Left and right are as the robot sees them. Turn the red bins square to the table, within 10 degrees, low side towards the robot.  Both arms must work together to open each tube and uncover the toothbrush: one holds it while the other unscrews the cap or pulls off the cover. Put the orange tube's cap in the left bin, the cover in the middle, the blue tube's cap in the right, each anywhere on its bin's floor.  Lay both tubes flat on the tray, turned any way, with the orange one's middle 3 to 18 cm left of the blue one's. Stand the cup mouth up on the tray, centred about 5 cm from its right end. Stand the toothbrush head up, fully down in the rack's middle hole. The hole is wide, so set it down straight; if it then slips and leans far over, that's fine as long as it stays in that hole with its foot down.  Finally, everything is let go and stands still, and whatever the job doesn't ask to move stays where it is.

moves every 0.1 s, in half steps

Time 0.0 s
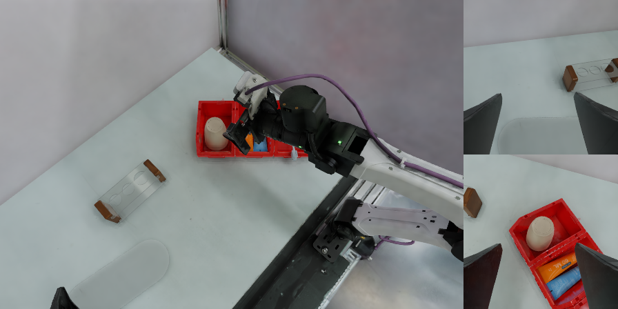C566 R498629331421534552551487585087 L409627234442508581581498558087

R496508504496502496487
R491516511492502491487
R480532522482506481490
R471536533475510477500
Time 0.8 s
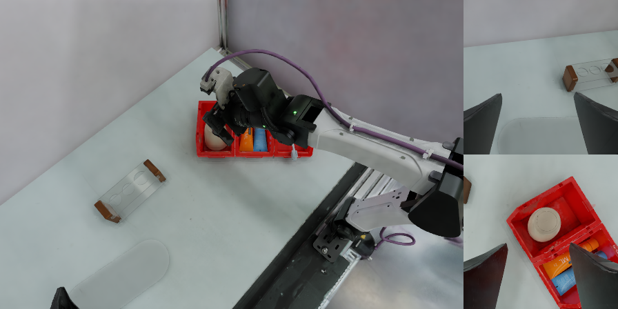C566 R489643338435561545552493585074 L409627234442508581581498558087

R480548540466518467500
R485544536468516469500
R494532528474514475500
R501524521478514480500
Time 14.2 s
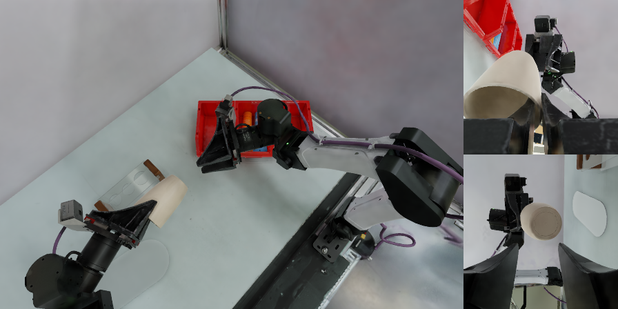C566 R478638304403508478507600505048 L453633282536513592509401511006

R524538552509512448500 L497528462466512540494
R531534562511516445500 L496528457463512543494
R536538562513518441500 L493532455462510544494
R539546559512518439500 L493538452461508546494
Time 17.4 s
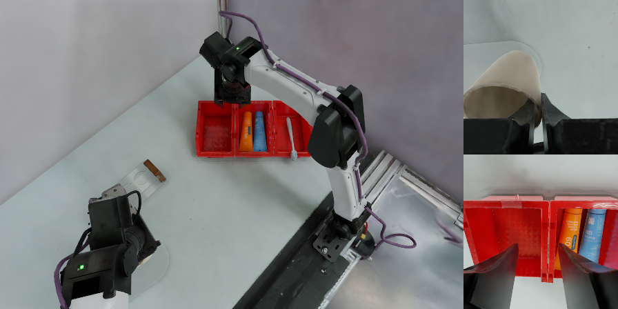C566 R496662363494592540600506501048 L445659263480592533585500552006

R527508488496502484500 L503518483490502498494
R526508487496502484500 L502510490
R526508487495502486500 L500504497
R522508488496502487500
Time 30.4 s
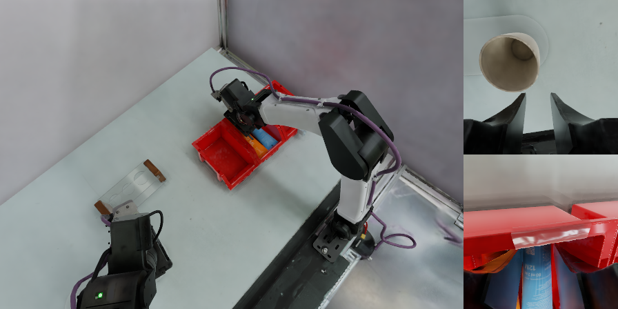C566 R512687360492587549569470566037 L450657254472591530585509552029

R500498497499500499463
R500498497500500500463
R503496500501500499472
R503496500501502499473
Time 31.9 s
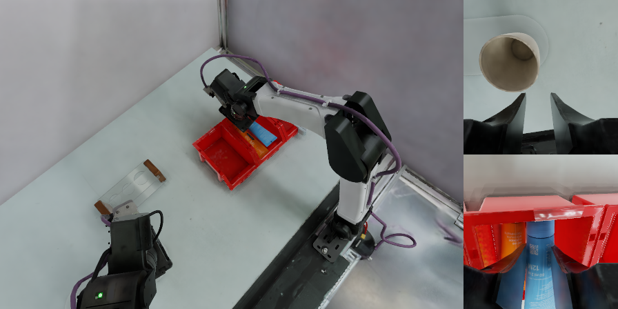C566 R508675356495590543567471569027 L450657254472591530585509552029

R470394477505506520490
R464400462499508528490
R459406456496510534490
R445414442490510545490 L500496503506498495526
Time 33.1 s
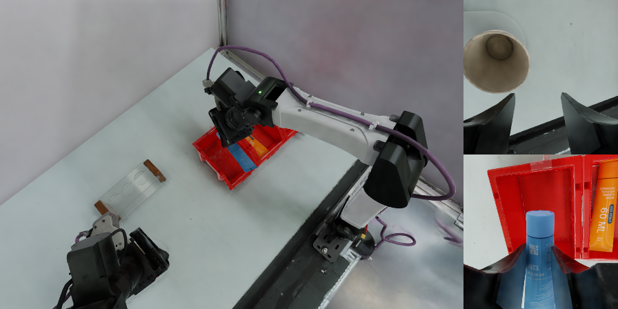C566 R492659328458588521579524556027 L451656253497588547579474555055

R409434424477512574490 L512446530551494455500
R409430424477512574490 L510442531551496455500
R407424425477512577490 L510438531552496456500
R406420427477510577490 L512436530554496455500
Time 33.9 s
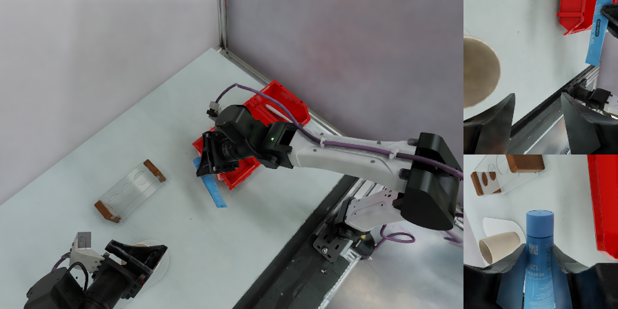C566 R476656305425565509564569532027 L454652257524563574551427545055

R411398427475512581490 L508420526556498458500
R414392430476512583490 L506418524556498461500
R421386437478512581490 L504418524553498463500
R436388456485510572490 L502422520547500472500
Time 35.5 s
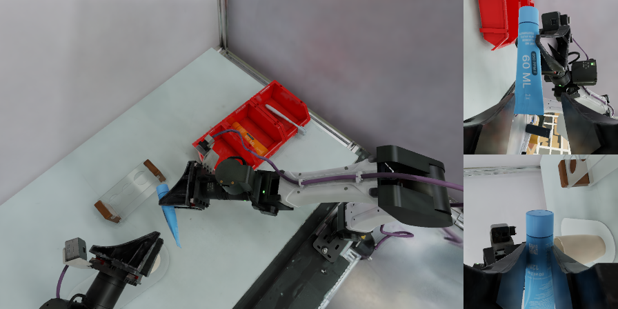C566 R457646284403523509523597505027 L456641265533517593512402514055

R495444494501500527490 L503476503511502503500
R496448496502500526490 L501480501510502502500
R497448494502500526490 L503484500508502503500
R497450494501500524490 L503484500508502503500
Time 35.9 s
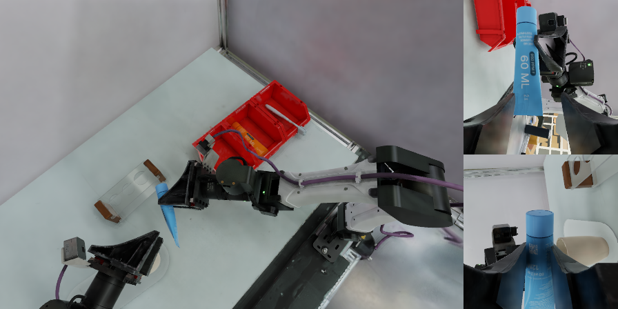C566 R457645284403521509521598505027 L456639266533515593512401512055

R497452494502498523490 L503488500507502504500
R497454494501498521490 L503492500506502503500
R497460497501498518490 L504494499
R497468497501498513490 L501498499
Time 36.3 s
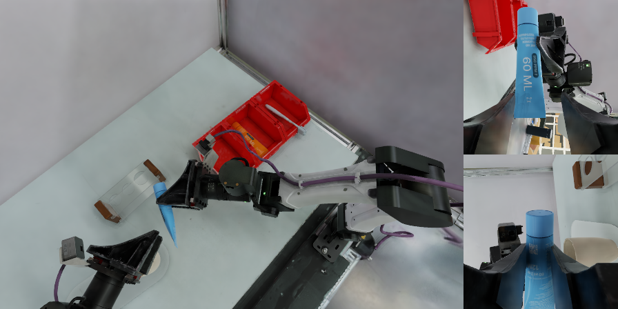C566 R457642284402515509515599505027 L456638266534513593514401509055

R500476497501498510490 L501500499
R500486497
R500490497
R501496499
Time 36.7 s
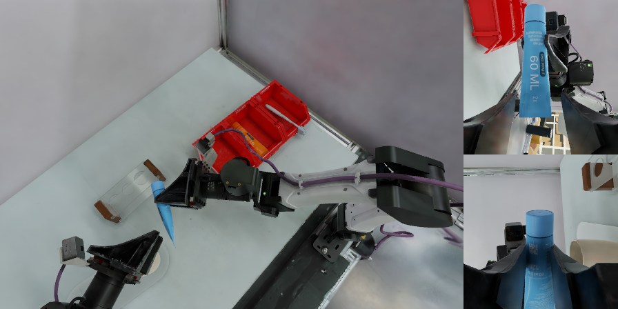C566 R456639284401511510511599505027 L456638266534513593514401509055

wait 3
L500502508499504499500
L501504518500508500500
L505508540499512501500
L505502558503516503500
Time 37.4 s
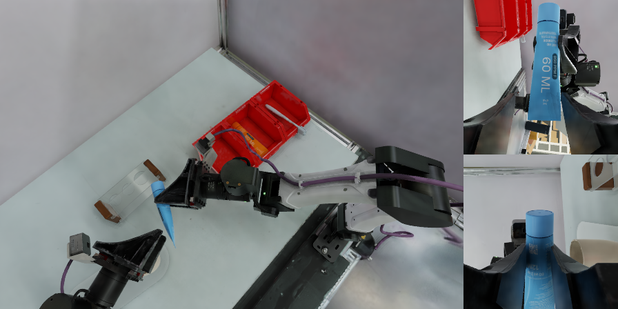C566 R456639284401511509511599505027 L457642268538516591511401512055

L508486567507514507500
L511478564510508507500
L510478548510504507500
R499496499 L509480541510500507500
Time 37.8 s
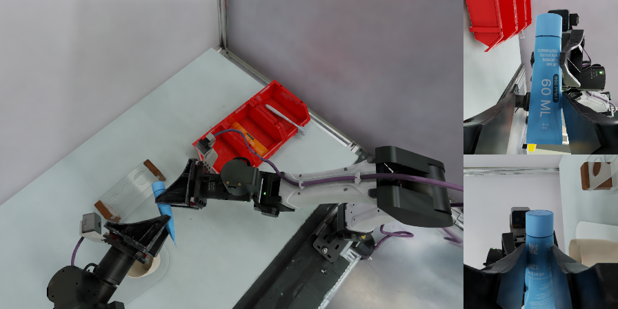C566 R456640284401511509512599505027 L461643275544515588512401511056

R499496499 L495480532508496506500
L487478527508494506500
R499496499 L485476522508494506460
R499496499 L485476522505494506460
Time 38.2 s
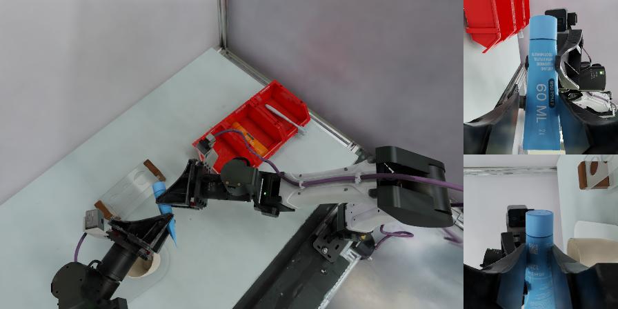C566 R457641284401513509514599505027 L462642276545514588513401509040

R497492500 L485480519505494506460
R497488500 L484484518504494504466
R497488500 L484486518504494504467
R497490497 L487488515504494504468
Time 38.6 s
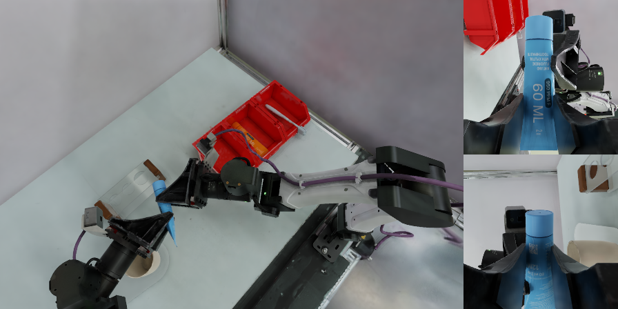C566 R457641285401512511513599505027 L461641277545514588514401509032

R499492493 L487490512503494503468
R499494490500496500531 L488492508503494503490
R499496490500496500531 L490494507501494501490
R500498489500494500529 L490496507501494501490
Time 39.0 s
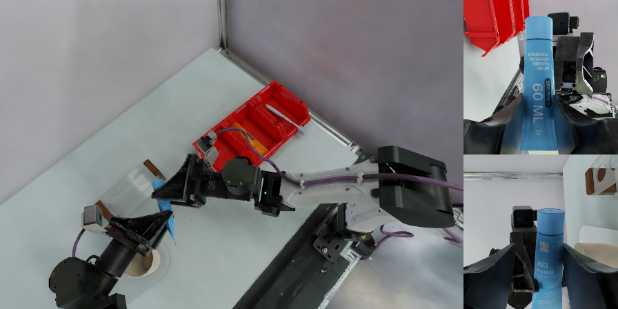C566 R456638285401509512510599505054 L461641278544515588514401509032

R500514489500496494500 L491490505504496502490
R499514501 L503496494
R500514517500508494500 L510500490501508499490
R498514518500508494500 L512500489501508499490
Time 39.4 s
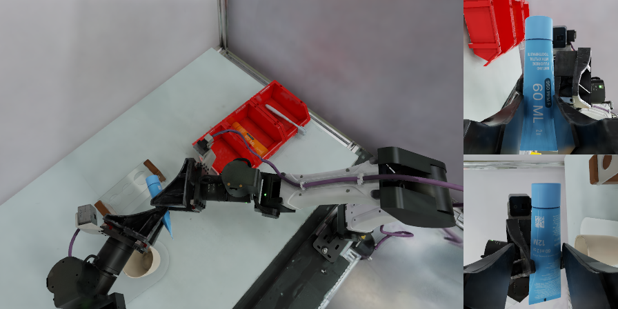C566 R456638281401509506509599505057 L458640280539514591515402509032

R497514520502506487500 L513500490498508504490
R497514520503504483500 L513502490495508510490
R494510522507498469500 L510502490491506522490
R494510528511494459500 L509500492486504535490
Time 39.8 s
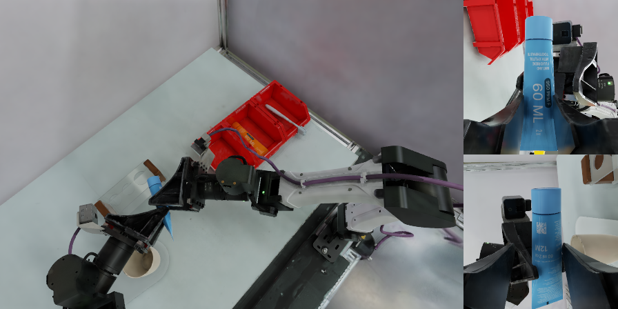C566 R455638282402517506518598506057 L458642280540518590520403511031

R495512532513492449500 L509492492485504545490
R499516531513490444500 L510494488482502550490
R502528528513488438500 L513506482476502550490
R505542528513486432500 L513518479473502550490
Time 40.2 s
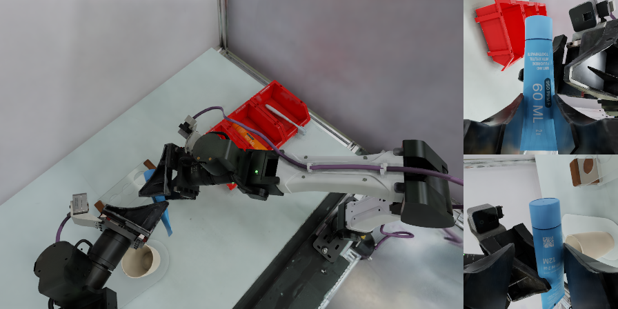C566 R453633286407536502536592513057 L458636282534528590542410512031

R503556530512486431500 L511532476469500549490
R506562530512488434500 L511538473466500546490
R513558526509490445500 L512536469468502536490
R515550527510492449500 L512530469471502533490
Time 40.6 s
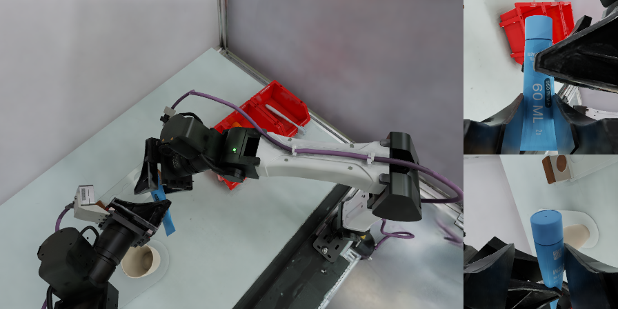C566 R451635288419559499558579520057 L458638282526542587560422520031

R515542527508492451500 L512524469472502535490
R511540526510492455500 L509518472476502533490
R511538526510494461500 L509518472478502529490
R513538526508496465500 L511520471478502523490
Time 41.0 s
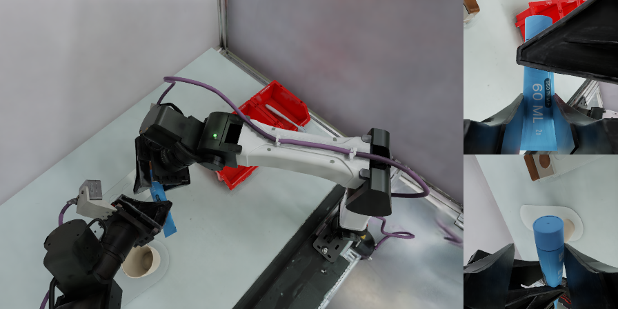C566 R451636289430571497569568525057 L458639282519551584570433525031

R515536524506498472500 L512518472483502516490
R511534523505500479500 L511512473486502511490
R512532522503502486500 L512510475489504505490
R508530520503502489500 L510506479491504503490
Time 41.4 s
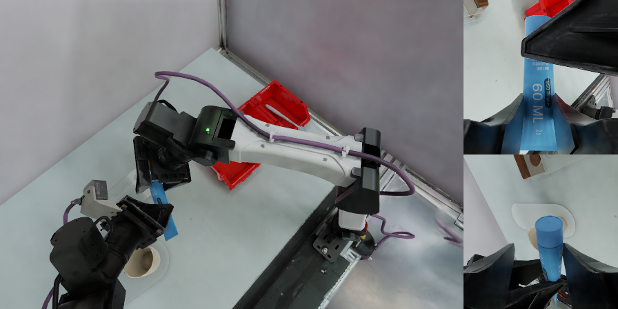C566 R452636290435576496572564527057 L458641280516556581573438528031

R505530520503502489500 L510500482494504503490
R505530520505502490500 L510498485494504503490
R504528518503502492500 L510496488
R503522511502502493500 L507490493
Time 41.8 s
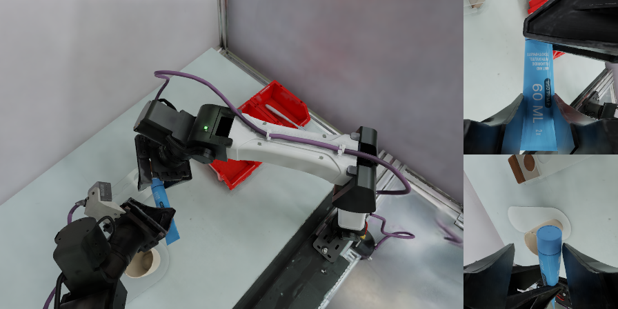C566 R452638292436577498574562527057 L459643278517559579574439530031

R503516503 L503484497
R503510500 L500482500
L499486501
L499492501
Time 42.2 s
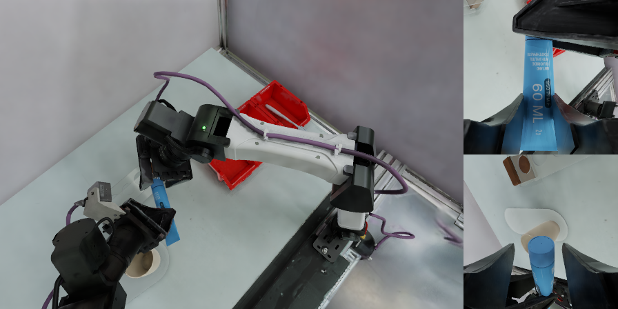C566 R452640293438578498575560527057 L459641278517559579574440529031

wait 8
R503500503
R504498510
R507496516
R508494520
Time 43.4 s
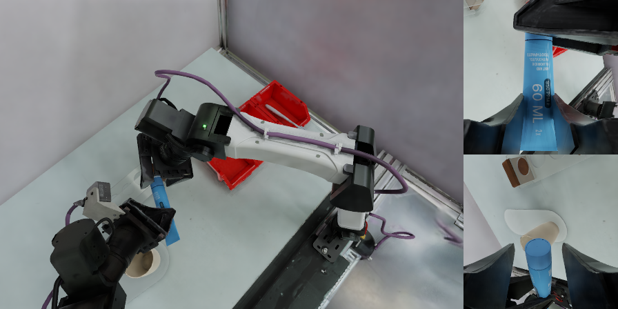C566 R452640293438578499575560527057 L459640278517558579574440529031

R505494514
R503494506
R499492499498496504460
R497492497498496504460
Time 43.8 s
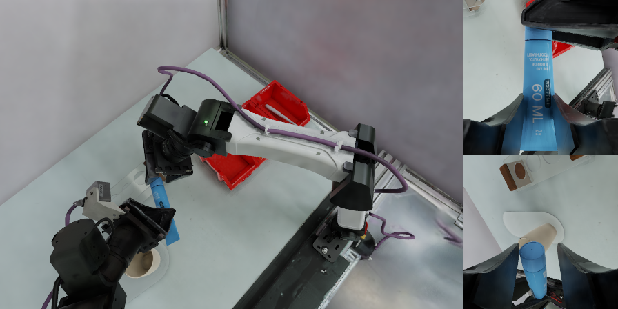C566 R453640296438579500576560526037 L459640278517558580574439528031

R497492497498496504460
R500494497499498501472 L497504500
R500494497499498501472 L497504500
R500494497499498501472 L497504500
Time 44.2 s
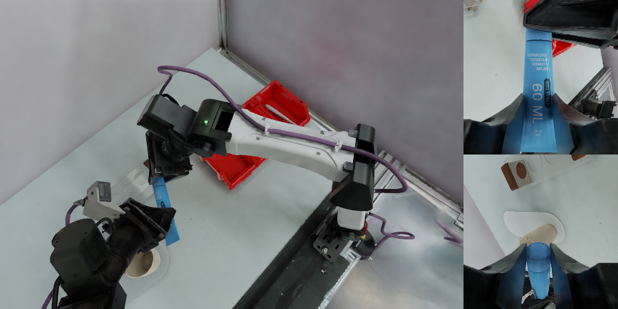C566 R453640296438578499576560526028 L459640278517558580574439528030

R499494499497498508490 L500504500503498494490
R497494497494498514490 L500504500503498489490
R496494496491498528490 L500504500509500475490
R494488497488500539490 L504502502515500461490
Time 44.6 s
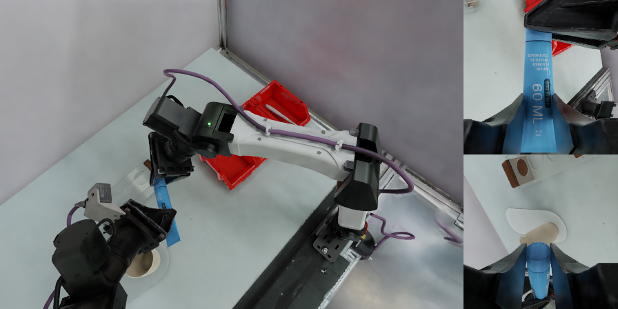C566 R453642295436576496573563525028 L460641278518558579573438529030

R490480498487502551490 L504494504523502451490
R484468501486500558490 L500486506527500447490
R480460499484500562490 L497478508528500446490
R477458499486500563490 L497476508530498444490
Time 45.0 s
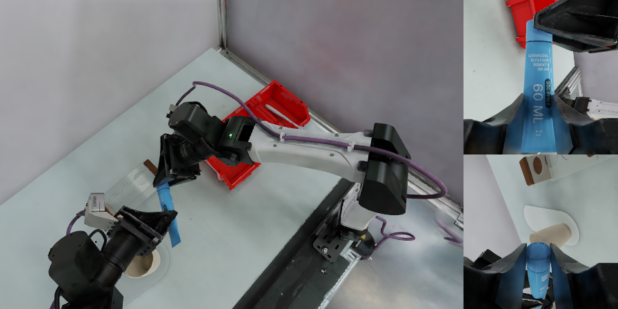C566 R454644295420559490557580518028 L460644277531546583553419525029

R479458498486502563490 L497476508530500444490
R479460498483502563490 L498478507531500446490
R480460497483502563490 L498476507531502446490
R482456495481500565490 L500472506531502446490
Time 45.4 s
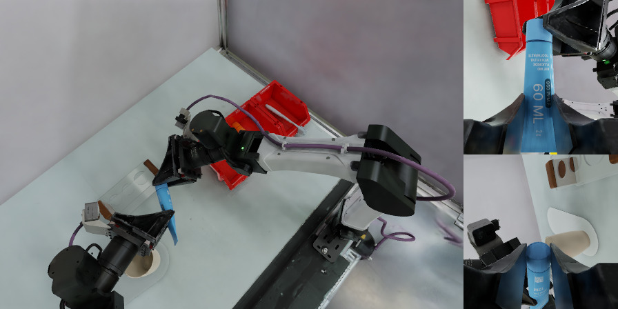C566 R453645295409539487538592511028 L460644278537531588532407519029

R483452494483500566490 L501470504533504447490
R482454490483498566490 L501470501531502449490
R483462485484496556490 L501476499527502455490
R488464481487496548490 L504476496521502464490
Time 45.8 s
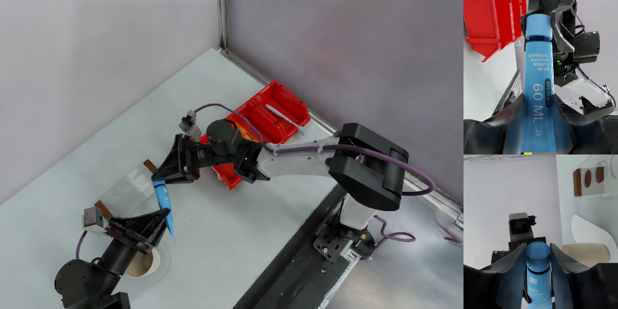C566 R451644298401512488512599502028 L459644279541510590506401508029

R492460480492496535490 L504472496516502476490
R496464479495494524490 L509476495513502488490
R496476482497494514490 L509486495507502493490
R493492487496494507490 L509500495
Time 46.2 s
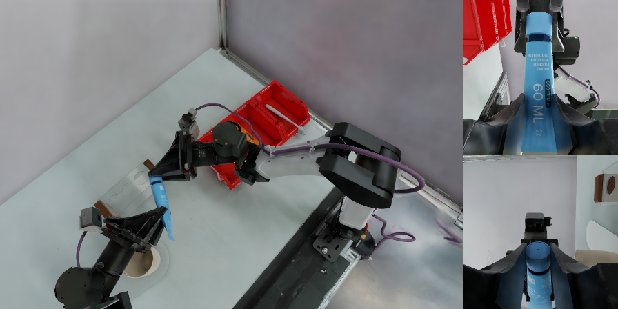C566 R450639298401500489500600501028 L459640279542501591500400502029

R489500500497494503490 L509506495
R484504515496494501490 L509508495
R482504531497496500490 L507508496
R483500543499498499490 L506504497
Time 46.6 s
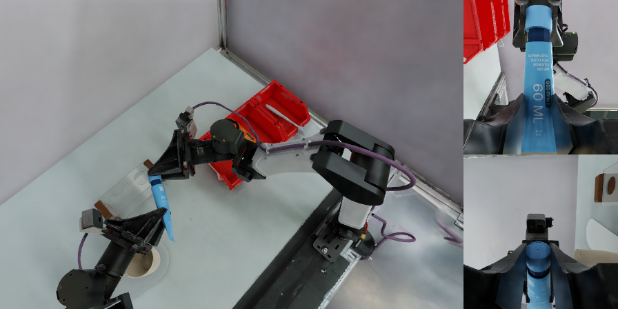C566 R450640299401500486500600500028 L459640279541501591498400502029

R511502553506498489490 L503504494500502506490
R537508556513496479490 L495508491498502510490
R551506554519496476490 L492512488494502511490
R562492548522494477490 L482514481494504520490
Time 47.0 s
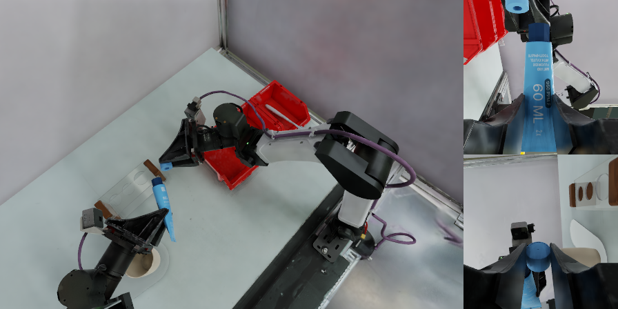C566 R455646310402513487513599503028 L460640279543501590502400500029

R567476541527490480490 L472514474491504528490
R564476536527488480490 L467508471492504532490
R567486539528490477490 L461500468495504538490
R570498539526490472490 L463494469496506540490
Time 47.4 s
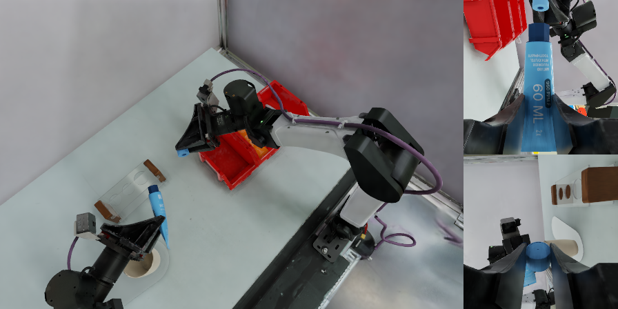C566 R465645319404526487524596514028 L456644275543509590515401503029

R568502534525490471490 L465494469496506540490
R571502537525490471490 L466496467493508539490
R575500539525488471490 L466498464493508539490
R573498533523488472490 L468498464492508538490
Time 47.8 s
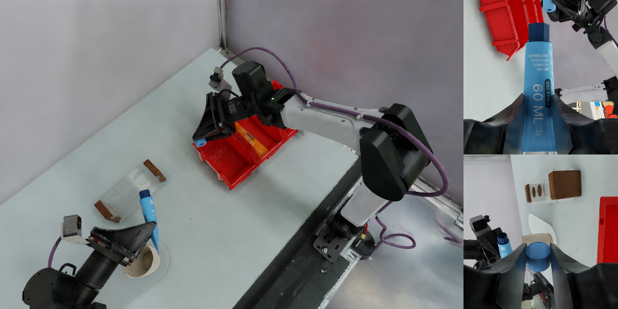C566 R475647328410541488538589524028 L450645272542519589533406504029

R575498536525488471490 L467498459493510539490
R577504535523488470490 L470498457493510539490
R574508535523488470490 L471496458493510537490
R577518540522490465490 L472496455493510537490
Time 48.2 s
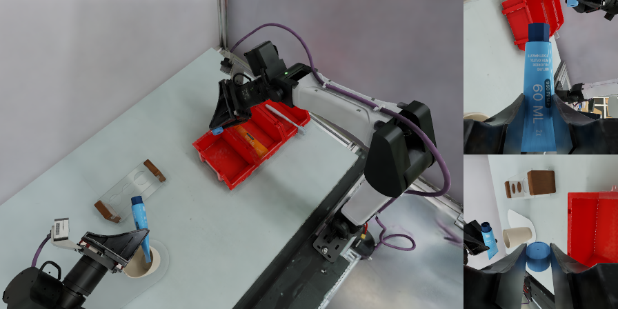C566 R486645335415552490546581537028 L445647269540528587550413505029

R578528545522492462490 L473494454493510537490
R575534542519494462490 L472492455493508537490
R578534545519494462490 L470492454495508538490
R581530548521494461490 L467492454493508539490
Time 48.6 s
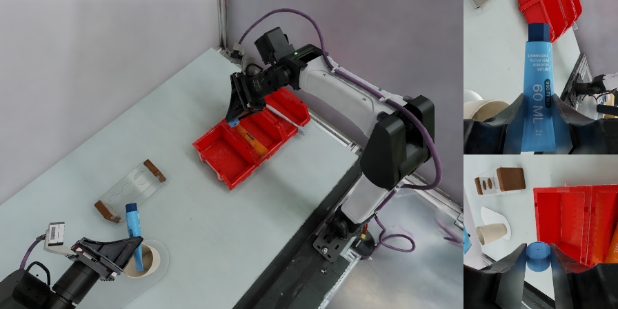C566 R497648343424565495556569545028 L441648265538536585564423504029

R575526547521494464490 L469490455493506537490
R578524550522494462490 L467492454493506539490
R581526550521492461490 L469494452493506539490
R578524550519494462490 L470492454493506537490
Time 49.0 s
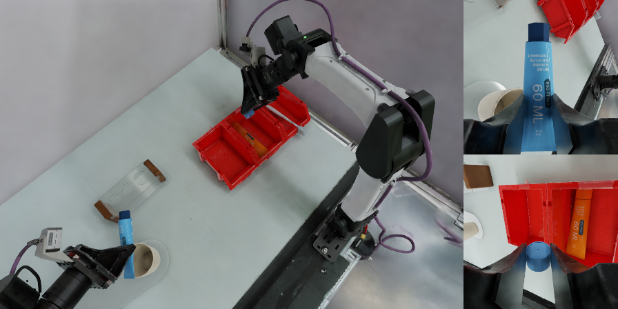C566 R507650351435576501564554554028 L436650261533545583577436504029

R579524552519494462490 L469494452495506538490
R582526552521494461490 L466494452493506539490
R575522547521494464490 L470494454495506538490
R575528553524494461490 L466500452493508539490
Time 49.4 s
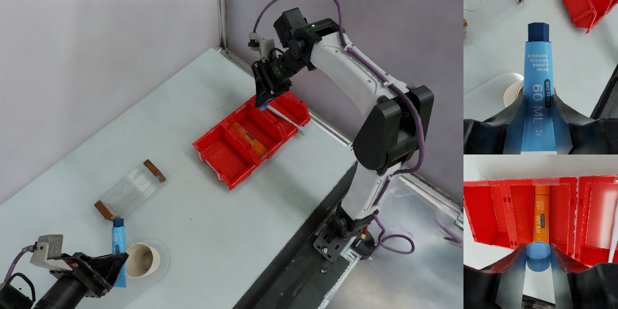C566 R518653359447584508570539560028 L432653257526552582587451503029

R576534554524494458490 L465506451493508542490
R562530548521494464490 L470506454493506537490
R562538554524496461490 L467520451493506539490
R561540555525496460490 L470536445492508541490
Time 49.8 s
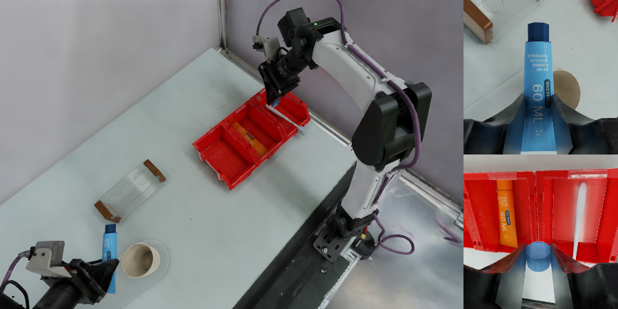C566 R527657365461591515573521565028 L426654253518556581595470500029

R548534548524496467490 L479540448491506531490
R538532541518498472490 L477546453491506528490
R527530529513500479490 L477540461494504528490
R522528523509502483490 L480538464495504527490
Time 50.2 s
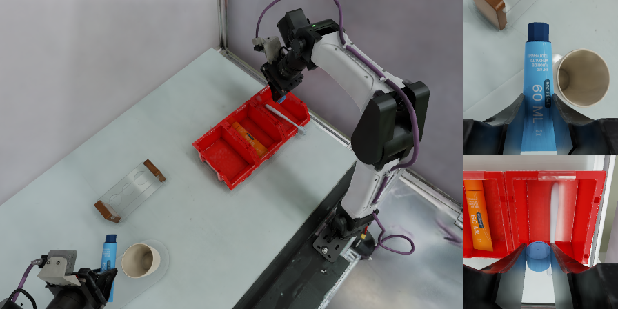C566 R532660369470593522573507568028 L423663249512561578599483499029

R518526519506502486490 L481534466497504523490
R514522517506502489490 L482522470497504520490
R512520516505502490490 L485510476498502516490
R510518513503502492490 L489508477497502511490
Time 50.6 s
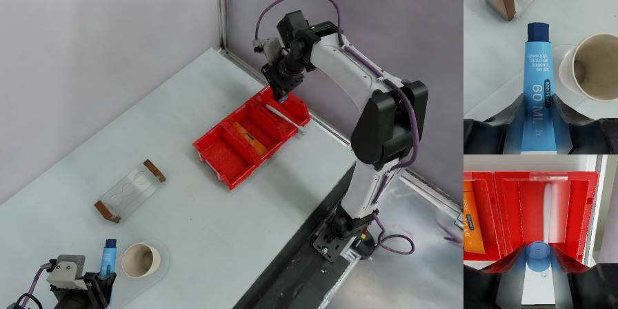C566 R533661371473593524573504569028 L420667247507562578600493497029

R508516509502502493490 L495510477497502508490
R507516507502502493490 L496512476497502508490
R507514507500504494490 L497516473496502507490
R507514507500504494490 L497516473496500507490
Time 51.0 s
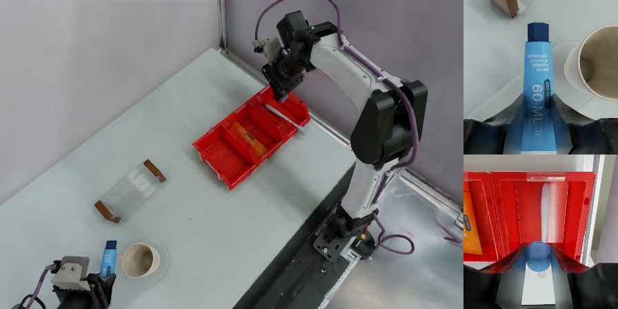C566 R534662371474593525573502569028 L419669246505563578600497496029

R504514504 L495510474497500506490
R503510503 L498506477
L499500479
L502496482
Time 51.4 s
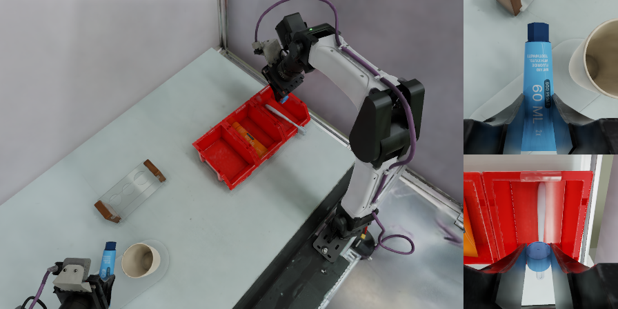C566 R534663372476594525573501568028 L419670246503563578600500496029

L503498480
L505498479
L506500480
L509504483496500496490
